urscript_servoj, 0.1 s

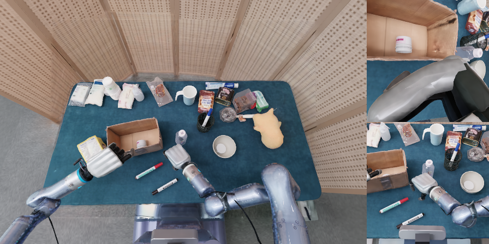R joints 62 -102 11 -102 -30 62 -54, 321 45 74, -26 40 -88, 79 61 4, 41, tips -14 95 120, -31 131 144, -34 76 91, -46 74 79, -60 76 58. L joints 0 -87 -56 -72 -6 -74 166, 335 213 220, 42 -42 -81, 23 -81 54, 50, tips 4 90 123, 20 138 140, 25 79 87, 42 76 78, 55 78 64. Camera 224 -10 866, 36 0 -93, 3 -100 1
servoj([1.0857, -1.7849, 0.1981, -1.7789, -0.5192, 1.0746, -0.9467]) # right
rq_move(153) # right
set_thumb([-0.014, 0.095, 0.120]) # right
set_index([-0.031, 0.131, 0.144]) # right
set_middle([-0.034, 0.076, 0.091]) # right
set_ring([-0.046, 0.074, 0.079]) # right
set_little([-0.060, 0.076, 0.058]) # right
servoj([-0.0049, -1.5204, -0.9808, -1.2596, -0.0967, -1.2923, 2.9041]) # left
rq_move(130) # left
set_thumb([0.004, 0.090, 0.123]) # left
set_index([0.020, 0.138, 0.140]) # left
set_middle([0.025, 0.079, 0.087]) # left
set_ring([0.042, 0.076, 0.078]) # left
set_little([0.055, 0.078, 0.064]) # left

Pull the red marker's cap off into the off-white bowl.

servoj([1.2129, -1.9444, 0.2760, -1.6144, -0.3877, 1.0658, -0.9918]) # right
rq_move(160) # right
servoj([0.1268, -1.6523, -0.9773, -1.2406, -0.0894, -1.4482, 3.0176]) # left
rq_move(138) # left
set_thumb([0.004, 0.089, 0.123]) # left
set_index([0.020, 0.139, 0.140]) # left
